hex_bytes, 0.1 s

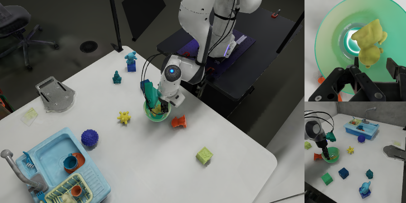R 58 923 588, -8 98 17, -8 -18 98, 56. Camera 989, 0 83 56, 100 0 0

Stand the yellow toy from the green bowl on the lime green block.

8007FF8277FA7FA8005B6
